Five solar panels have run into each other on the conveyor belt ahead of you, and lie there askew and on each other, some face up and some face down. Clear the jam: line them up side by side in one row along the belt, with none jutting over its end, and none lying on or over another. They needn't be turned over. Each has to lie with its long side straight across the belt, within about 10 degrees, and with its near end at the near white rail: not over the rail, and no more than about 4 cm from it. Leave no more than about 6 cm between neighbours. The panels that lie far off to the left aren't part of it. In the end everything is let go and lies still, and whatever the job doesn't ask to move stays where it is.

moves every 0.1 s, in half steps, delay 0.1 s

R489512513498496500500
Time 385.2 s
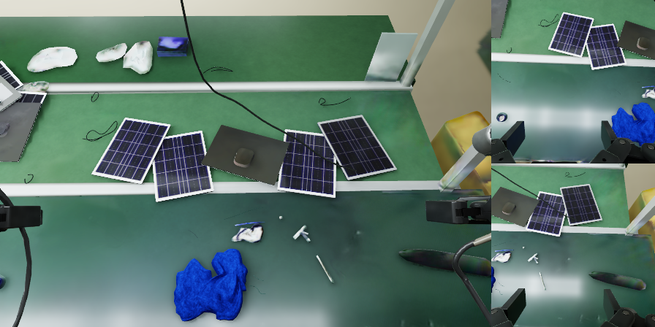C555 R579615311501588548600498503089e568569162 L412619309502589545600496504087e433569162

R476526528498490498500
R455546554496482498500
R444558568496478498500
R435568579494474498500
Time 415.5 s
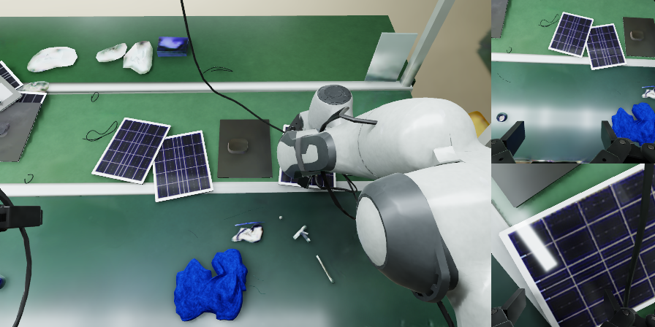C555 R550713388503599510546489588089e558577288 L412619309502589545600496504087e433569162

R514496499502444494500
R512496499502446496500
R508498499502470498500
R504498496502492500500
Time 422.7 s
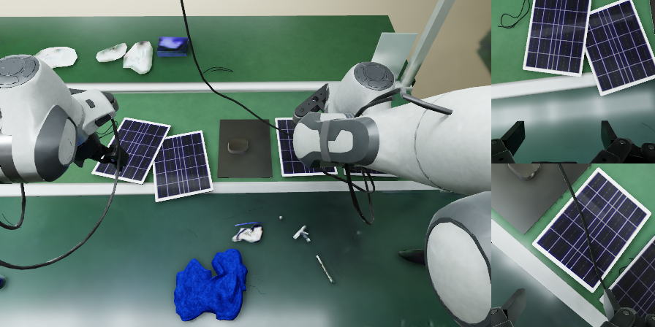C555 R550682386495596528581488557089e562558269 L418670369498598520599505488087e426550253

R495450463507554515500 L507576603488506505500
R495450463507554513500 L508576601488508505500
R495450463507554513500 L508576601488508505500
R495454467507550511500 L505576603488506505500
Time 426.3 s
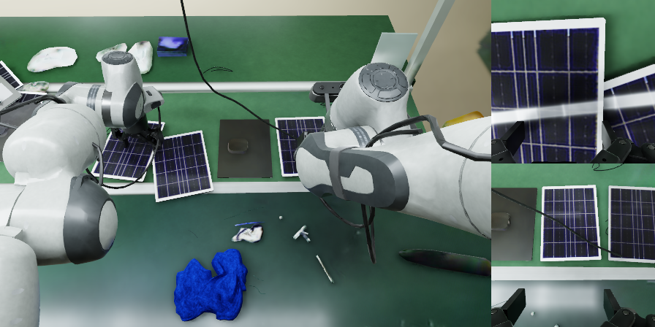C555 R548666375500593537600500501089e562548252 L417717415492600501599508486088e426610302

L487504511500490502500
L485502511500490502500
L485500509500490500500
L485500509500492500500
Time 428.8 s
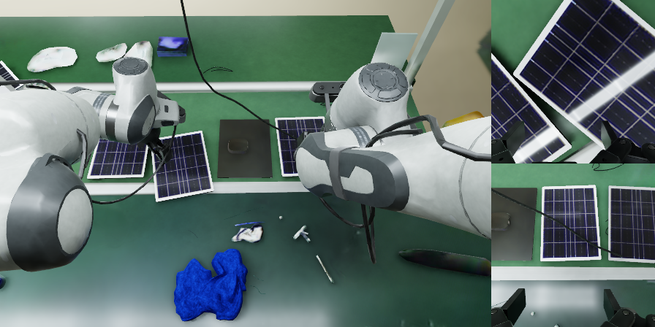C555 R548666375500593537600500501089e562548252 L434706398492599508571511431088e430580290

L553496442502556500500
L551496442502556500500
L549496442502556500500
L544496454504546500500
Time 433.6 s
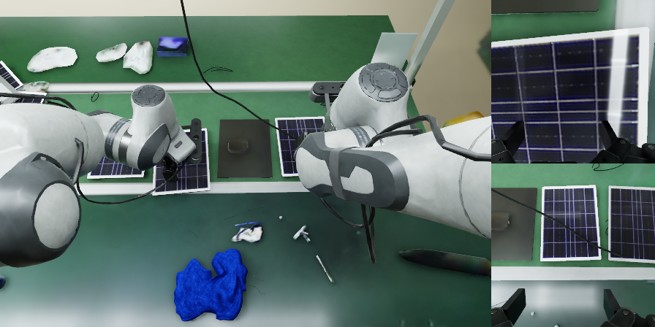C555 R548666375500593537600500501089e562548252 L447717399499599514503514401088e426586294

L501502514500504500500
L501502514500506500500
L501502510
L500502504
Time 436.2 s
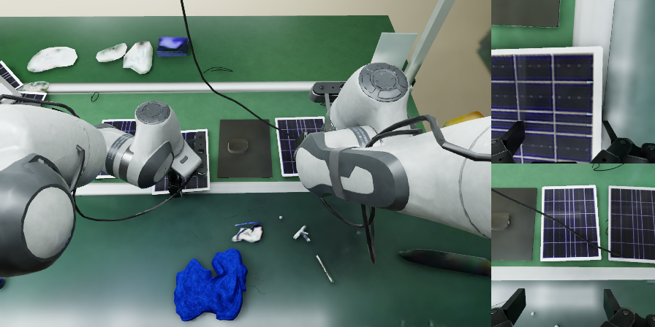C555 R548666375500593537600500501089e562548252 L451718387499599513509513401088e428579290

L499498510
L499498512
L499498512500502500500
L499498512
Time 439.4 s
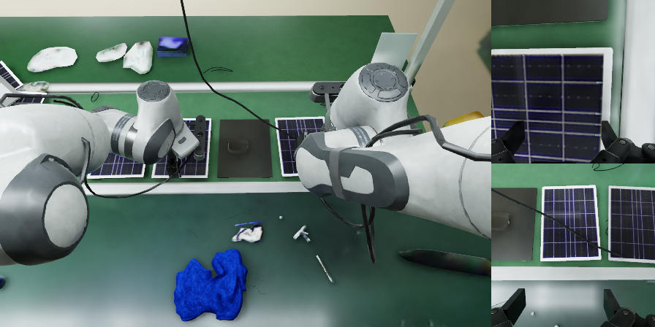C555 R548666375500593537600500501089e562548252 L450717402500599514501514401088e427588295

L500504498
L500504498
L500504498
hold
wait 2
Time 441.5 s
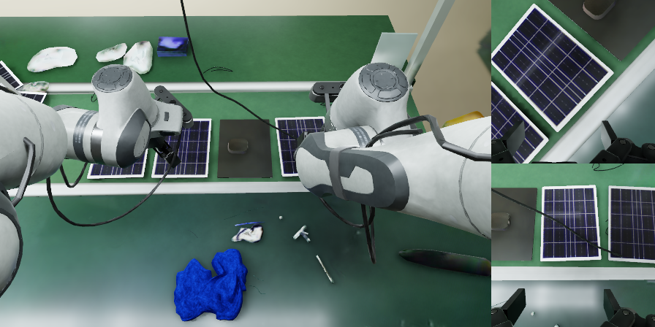C555 R548666375500593537600500501089e562548252 L445685388505596527575514436088e428560272

L487446463507446487500
L489446463507444487500
L487446463507444487500
L487446461507446487500
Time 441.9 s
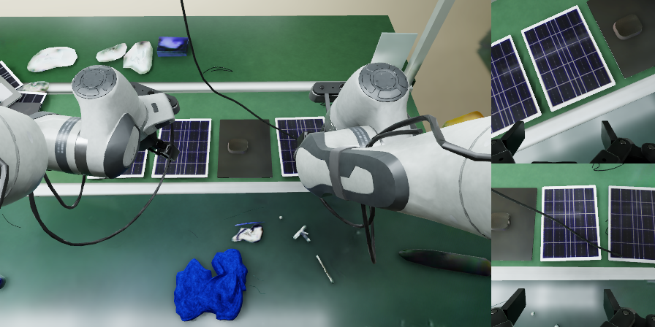C555 R548666375500593537600500501089e562548252 L443674381503594533596507472088e429553261

L489452465507452489500
L491458469507458491500
L495478484504476494500
L497494494502494498500
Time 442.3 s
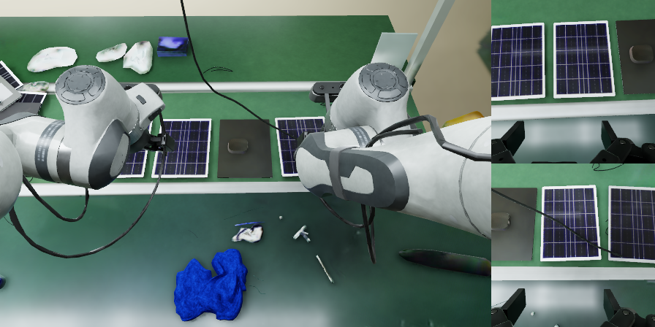C555 R548666375500593537600500501089e562548252 L441666375500593537600500500088e430548252

hold
hold
hold
hold
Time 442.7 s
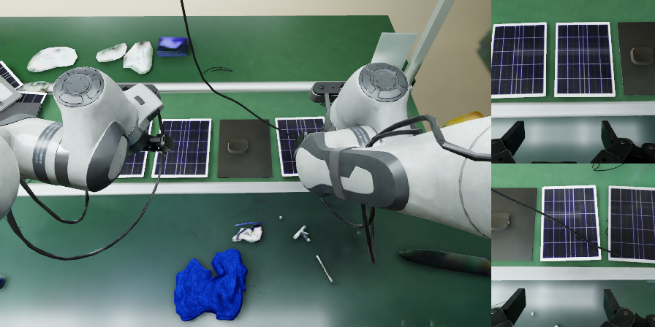C555 R548666375500593537600500501089e562548252 L441666375500593538600500500088e430548251

hold
hold
hold
hold
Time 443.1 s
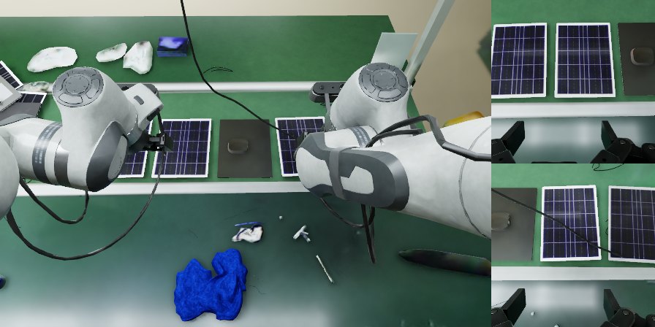C555 R548666375500593537600500501089e562548252 L441666375500593538600500500088e430548251

hold
hold
hold
hold
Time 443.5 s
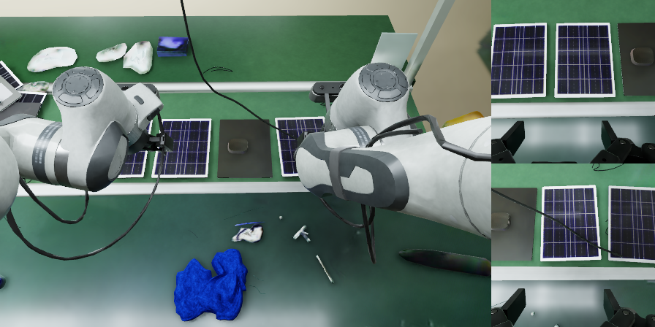C555 R548666375500593537600500501089e562548252 L441666375500593538600500500088e430548251

hold
hold
hold
hold
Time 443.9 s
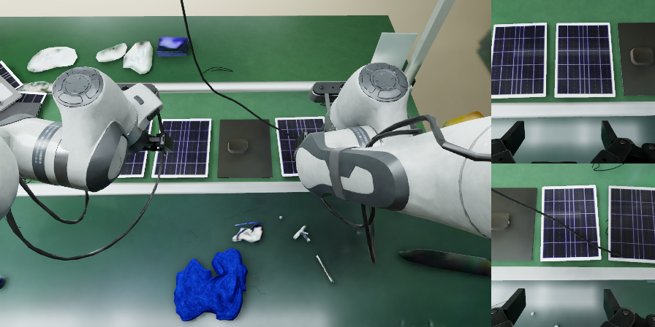C555 R548666375500593537600500501089e562548252 L441666375500593538600500500088e430548251

done
